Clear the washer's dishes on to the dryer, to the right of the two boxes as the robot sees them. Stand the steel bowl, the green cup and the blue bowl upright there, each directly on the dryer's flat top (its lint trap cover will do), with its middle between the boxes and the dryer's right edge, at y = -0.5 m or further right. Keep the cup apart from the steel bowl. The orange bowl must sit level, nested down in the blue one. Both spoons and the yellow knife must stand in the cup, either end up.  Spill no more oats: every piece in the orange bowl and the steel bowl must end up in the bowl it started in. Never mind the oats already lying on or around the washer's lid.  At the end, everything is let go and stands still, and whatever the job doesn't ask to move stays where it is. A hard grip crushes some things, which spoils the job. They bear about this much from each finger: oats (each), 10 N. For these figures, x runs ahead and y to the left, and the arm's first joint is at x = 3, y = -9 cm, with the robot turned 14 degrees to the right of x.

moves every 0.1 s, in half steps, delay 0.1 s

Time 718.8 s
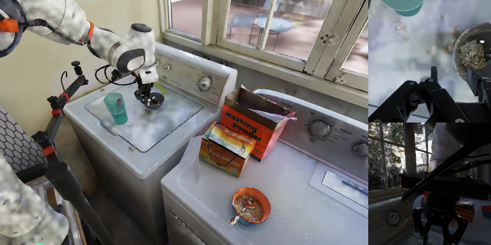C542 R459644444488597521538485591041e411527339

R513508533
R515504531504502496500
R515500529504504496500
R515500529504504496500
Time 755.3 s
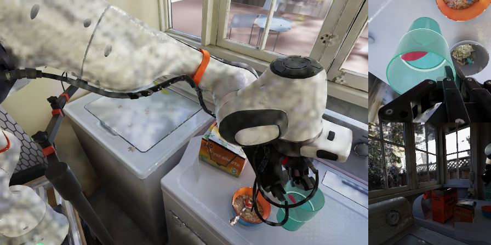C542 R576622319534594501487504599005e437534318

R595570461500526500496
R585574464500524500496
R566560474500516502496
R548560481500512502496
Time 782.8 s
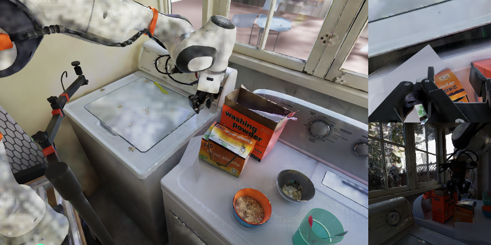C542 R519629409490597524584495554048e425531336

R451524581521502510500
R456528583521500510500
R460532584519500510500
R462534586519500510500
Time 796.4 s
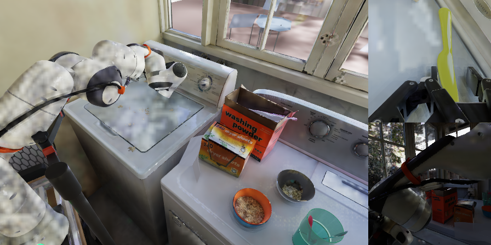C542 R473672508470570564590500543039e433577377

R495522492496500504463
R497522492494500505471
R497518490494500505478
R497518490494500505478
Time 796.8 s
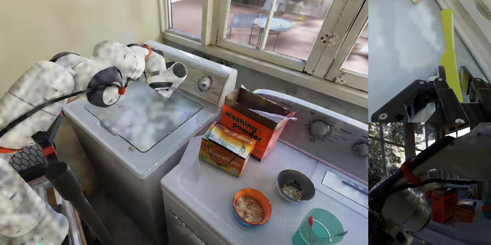C542 R472672509469570564590501543022e433578377

R497518488494500505478
R497518488494500505490
R497518488494500505490
R497518488494500505490
R497518488494500505490
R497518488494500505490
R497518488494500505490
R497518488494500505490
R497518488494500505490
R497518488494500505490
R497504492494500505490
R497488494494500505490
R499468494492500503490
R500448496488500499490
R501424492479498494490
R501404488473500488490
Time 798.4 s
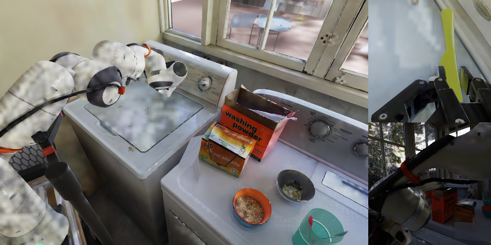C542 R473670509469572562590501543022e432576377

R501396486468500485490
R498400482468502485490
R498428480475502490490
R500454480484502496490
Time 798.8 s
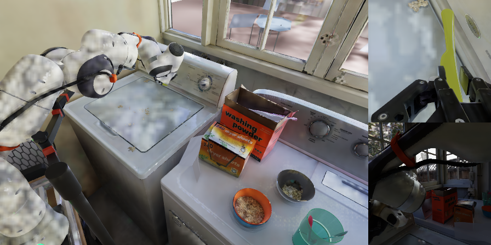C542 R473658510475581554590498544022e428572378

R504476478488502499490
R506486477490502501490
R504486480490502501490
R500486482492502501490
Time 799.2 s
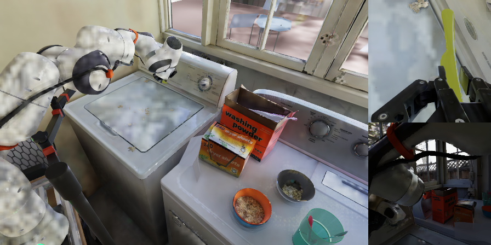C542 R473657508476582552590499544022e427570378

R499484486494502501490
R497482490
R495488492
R495494494
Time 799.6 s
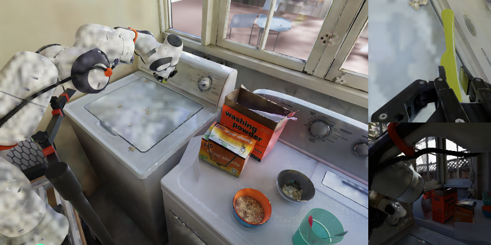C542 R474654507476583550590500543022e426569378

R495502494
R497506494
R500506496
hold
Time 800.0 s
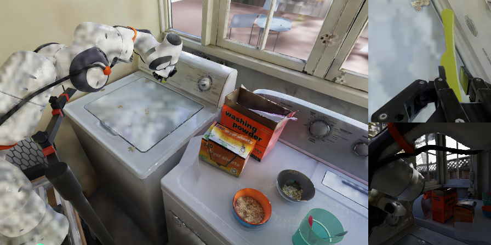C542 R473655507476584549590500543022e426569378

hold
hold
hold
hold
hold
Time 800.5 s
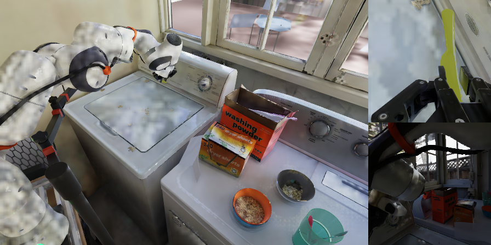C542 R473655506476584549590501543022e426568377

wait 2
R512488477500498498490
R524476452498496496490
R526470439496496496490
R531460425493494495490
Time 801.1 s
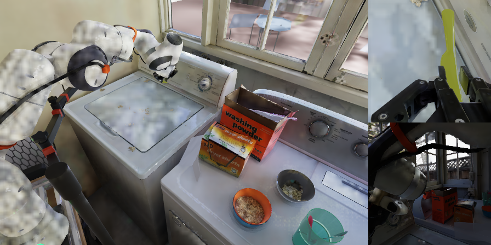C542 R476653503478585549590499543022e426565376

R530456417493492495490
R526456411492492497490
R523456405492490497490
R523458403490490497490
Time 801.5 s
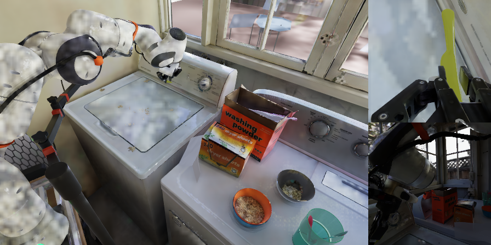C542 R482648494481587546590497544022e426558371

R521458404490490497490
R521458406492490499490
R521458408492490499490
R522458410492490497490
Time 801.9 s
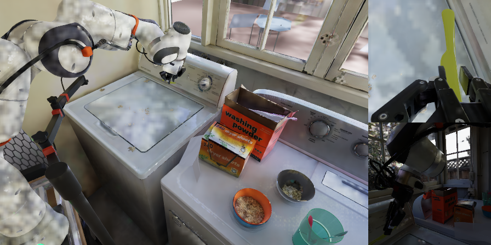C542 R488641480482589542588496547022e425549364

R524458409492490497490
R524456411492490497490
R524458413492490497490
R526458413492490497490
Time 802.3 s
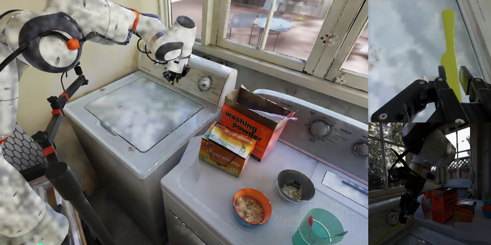C542 R493635467484591537587495550022e424543358

R526458413492490497490
R526458415492490497490
R528456417492490497490
R528456417492490497490
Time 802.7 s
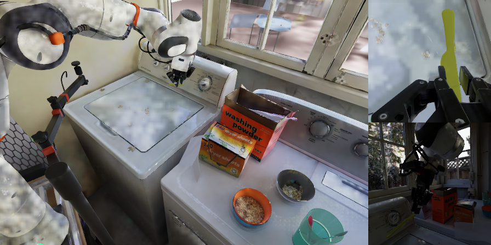C542 R499629454486593533585494552022e423538352

R529458419492490497490
R531458419492490497490
R531458419492490497490
R531458421492490497490
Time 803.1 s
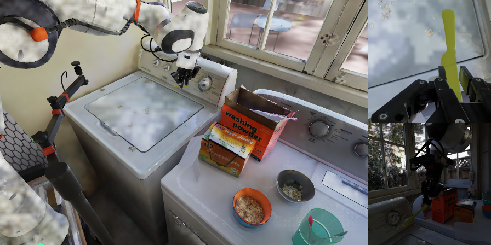C542 R504624443488595529584494554022e422535347

R533458421492490497490
R535458420492490497490
R535458422494490497490
R537458422494490497490
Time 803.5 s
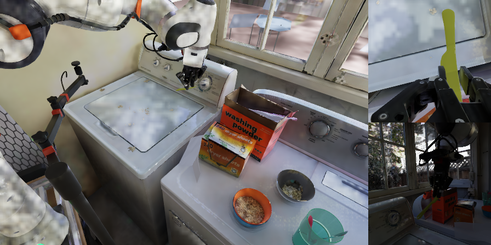C542 R510619431490596525582494557022e422532343

R537460422492490497490
R537460422492490497490
R537460424492490497490
R539458426492490497490
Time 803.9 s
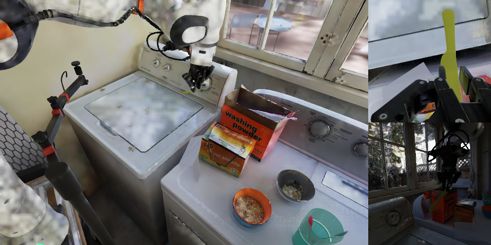C542 R516613418492597521580494559022e421530339

R541458428492490497490
R545456427492490497490
R550456429490490497490
R552456429490492497490
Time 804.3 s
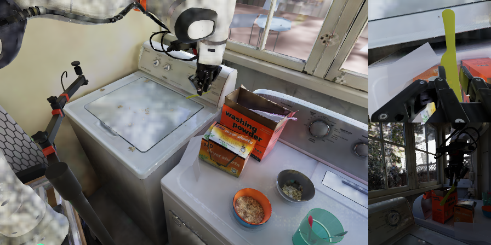C542 R522608404494598516578495562022e421529335

R554458431490492497490
R554458433490492497490
R556458432490490497490
R558460432490490497490
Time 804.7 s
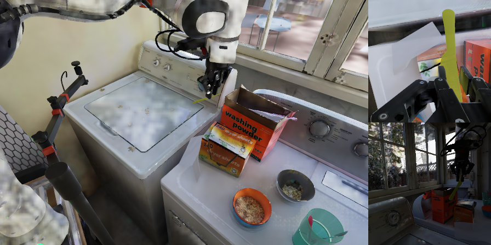C542 R529603392495599512577496564022e423528333

R562462432490490497490
R566466434488492497490
R570470435488492497490
R572474437486492497490
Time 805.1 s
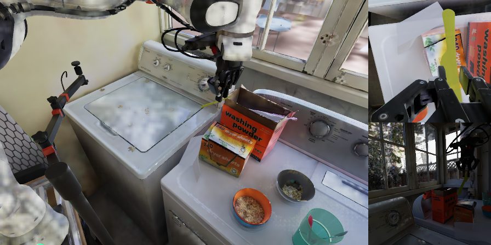C542 R535598380497600508576497565022e425529331

R574478437486492497490
R576480437486492497490
R576482437486492495490
R578484434483492494490
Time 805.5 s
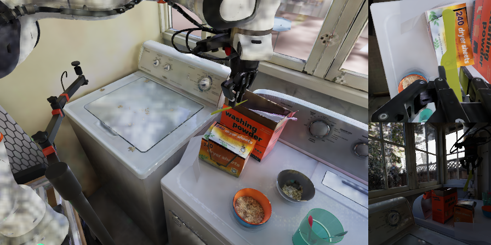C542 R543595370499600503575498567022e428531331

R576486435483492494490
R576486435483492494490
R576488435483492494490
R576492433481492492490
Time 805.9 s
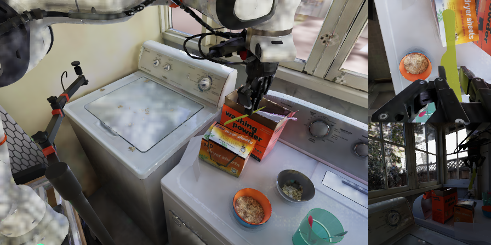C542 R553593357504600496573500568022e433533331

R576494433481492492490
R576496433481492490490
R580498434483492488490
R584500434483492486490
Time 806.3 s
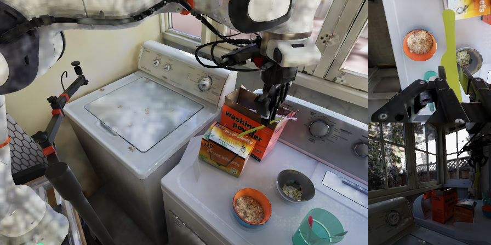C542 R560593345508599488572502569022e436536330

R584502432482492484490
R584504432480492484490
R584506432480492484490
R582506434480492484490
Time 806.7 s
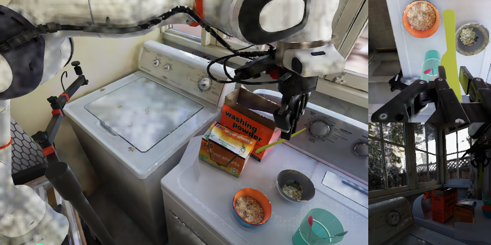C542 R569593332516597481572502570022e439537329

R582508434480492482490
R582510434480492482490
R580512432480490482490
R578516432480490482490
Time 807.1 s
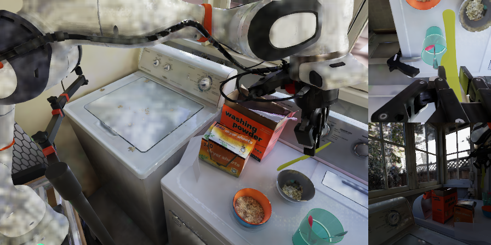C542 R579594321525593473571501571022e442539329

R576520431478490480490
R572520433478492482490
R554516457485492487490
R551514463487492487490
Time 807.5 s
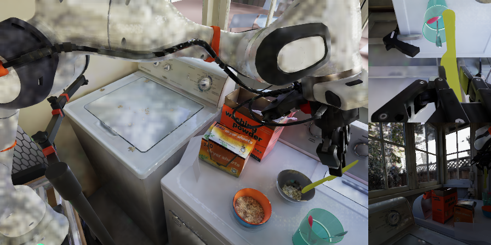C542 R586596311533588466570501572022e444541328

R547512467487492487490
R547510467487492487490
R540512474487494491490
R538510480489494493490
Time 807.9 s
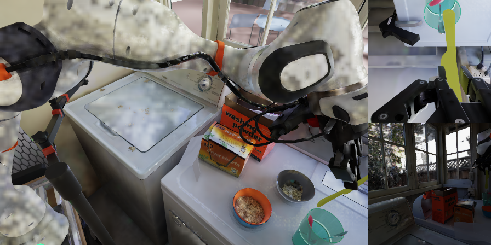C542 R592598304539584462569501573022e445542327

R535508485491496493490
R533506489491496493490
R531506489491496493490
R531506491491496495490
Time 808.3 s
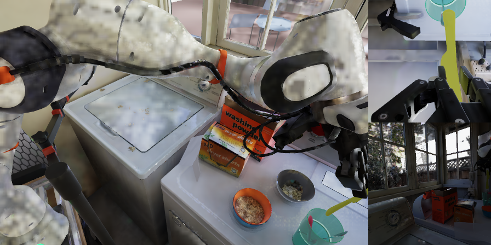C542 R594599301541582461568501573022e446543327

R531508491491496495490
R531508491493496495490
R528506495493496495490
R524504500494496497490
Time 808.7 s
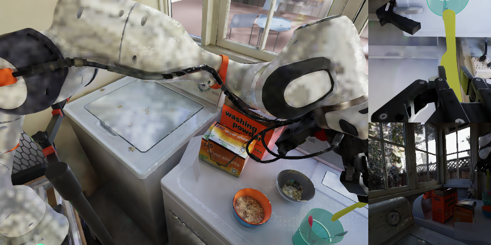C542 R596600298543580459568501574022e447544327

R520502504496498496490
R521502506
R519500506
R519502506
